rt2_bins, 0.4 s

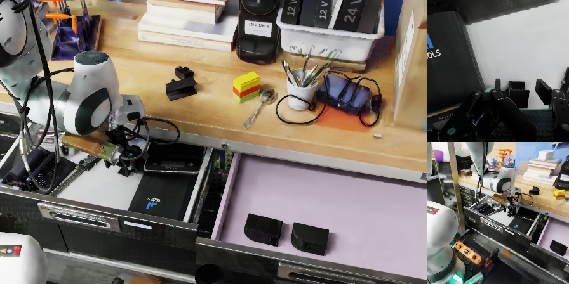R 523 44 239, 0 -3 -100, 16 99 -3, 53. Camera -219 -437 1197, 67 21 -71, 30 -96 0

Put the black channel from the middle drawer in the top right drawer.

0 131 127 124 128 128 128 92
